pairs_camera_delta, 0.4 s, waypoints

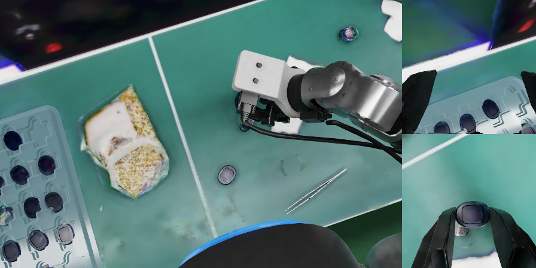R 65 -49 640, -60 2 80, 22 -95 20, 31. L -315 -33 573, 5 -64 77, 100 4 -3, 82. Camera 661, 0 -21 -98

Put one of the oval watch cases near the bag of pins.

R: position x=-20 y=+23 z=-31 rotation rx=+0.8 ry=-3.1 rz=-9.3 grip=-11
